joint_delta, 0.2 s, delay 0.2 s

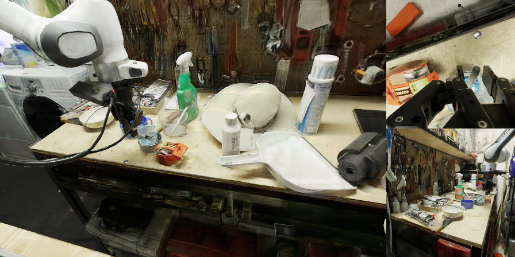R joints -12 -5 -20 -137 -4 133 -10, 401 -261 109, -4 -1 -100, 34 94 -2, 30. Camera -25 -613 447, 78 27 -56, 28 -96 -8

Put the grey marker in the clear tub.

R501502496485523535472470
